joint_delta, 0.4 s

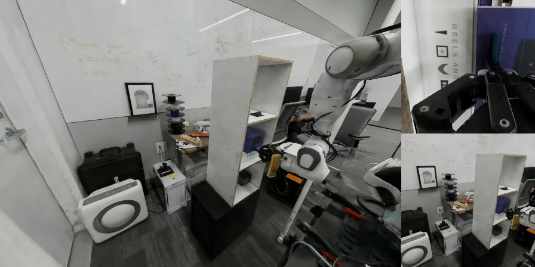R joints -23 58 -7 -121 146 90 -86, 608 -173 -208, 99 14 -5, 5 1 100, 3. Camera 169 519 216, 78 -48 -40, -52 -85 2

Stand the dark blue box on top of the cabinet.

R499491502493497507498498
